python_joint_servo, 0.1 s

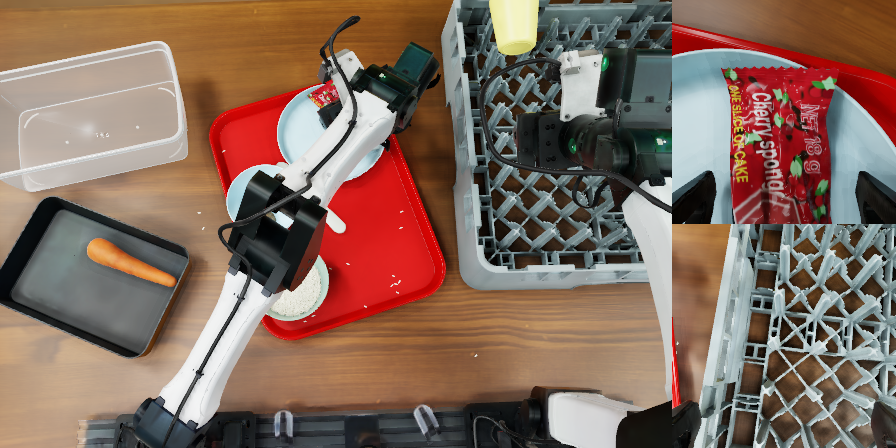R joints -5 83 73 -46 -4 -9, 373 -261 216, 55 5 -83, 10 -100 0, 83. L joints -34 157 142 -63 -35 -61, 515 8 25, 46 37 -80, 53 -84 -9, 70. Camera 40 23 891, 30 0 -95, -3 -100 -1
right.servo_j([-0.080, 1.456, 1.282, -0.811, -0.069, -0.152])
right.gripper.move(0.083)
left.servo_j([-0.587, 2.745, 2.473, -1.099, -0.610, -1.070])
left.gripper.move(0.070)

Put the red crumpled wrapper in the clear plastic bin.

right.servo_j([-0.079, 1.449, 1.277, -0.804, -0.067, -0.151])
right.gripper.move(0.084)
left.servo_j([-0.576, 2.766, 2.499, -1.118, -0.595, -1.070])
left.gripper.move(0.071)
